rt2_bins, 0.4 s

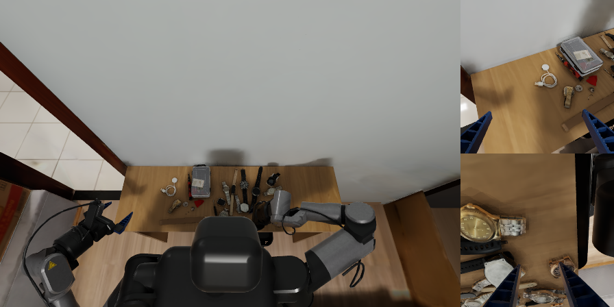R 244 -134 46, 5 33 -94, -98 18 2, 43. L 239 402 256, 74 -34 -58, -39 -92 4, 101. Camera 42 -38 1143, 45 0 -89, 0 -100 0

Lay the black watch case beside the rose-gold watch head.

0 163 134 127 132 134 175 103 128 128 128 128 128 128 0
